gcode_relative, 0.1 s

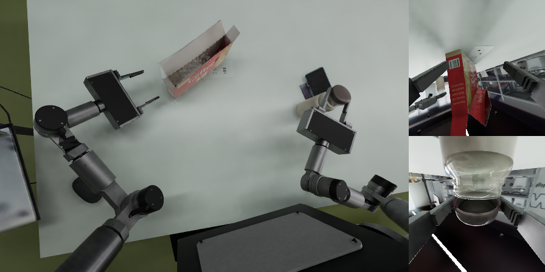R 411 -442 179, 76 -64 -8, 64 76 -1, 67. L 595 157 65, 40 -76 -51, 92 32 23, 92. Base. Camera 342 104 723, 6 -15 -99, -22 -97 13

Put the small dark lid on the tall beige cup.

T1 G91 G1 X-2.2 Y3.1 Z-1.8 A-0.6 B-0.9 C0.1 S55.3
